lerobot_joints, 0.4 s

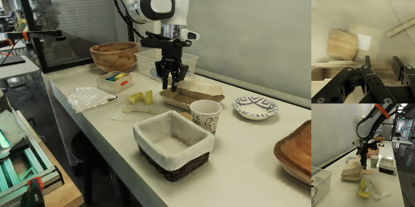R joints 0 26 -17 -116 2 133 -22, 530 -170 99, -19 -5 -98, -8 100 -3, 40. Camera 18 -693 403, 58 68 -45, 74 -67 -6
{"j1.pos": 0.4, "j2.pos": 26.3, "j3.pos": -17.0, "j4.pos": -115.9, "j5.pos": 2.0, "j6.pos": 132.6, "j7.pos": -22.0, "grip.pos": 46}

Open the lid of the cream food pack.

{"j1.pos": -15.7, "j2.pos": 21.0, "j3.pos": -4.3, "j4.pos": -134.6, "j5.pos": 25.5, "j6.pos": 166.0, "j7.pos": -49.4, "grip.pos": 45}
